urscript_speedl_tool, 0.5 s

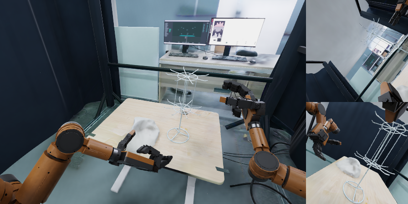R 342 336 630, -95 -7 29, -27 -26 -93, 127, tips -95 -54 163, -162 -188 137, -138 -211 134, -37 -90 43, -19 -109 36. L -37 471 491, 18 -26 95, 98 13 -15, 151, tips -93 46 167, -183 208 115, -160 232 111, -37 91 42, -18 109 36. Base. Camera 649, 0 50 87, 100 0 0

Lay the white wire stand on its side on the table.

speedl(in_tool([0.000, 0.003, 0.018, 0.00, 0.00, 0.00]), a=5) # right
rq_move(41) # right
set_thumb([0.000, 0.000, 0.000]) # right
set_index([0.000, 0.000, 0.000]) # right
set_middle([0.000, 0.000, 0.000]) # right
set_ring([0.000, 0.000, 0.000]) # right
set_little([0.000, 0.000, 0.000]) # right
speedl(in_tool([0.000, 0.000, 0.000, 0.00, 0.00, 0.00]), a=5) # left
rq_move(0) # left
set_thumb([0.000, 0.000, 0.000]) # left
set_index([0.000, 0.000, 0.000]) # left
set_middle([0.000, 0.000, 0.000]) # left
set_ring([0.000, 0.000, 0.000]) # left
set_little([0.000, 0.000, 0.000]) # left
set_base([0.003, -0.001, 0.003])
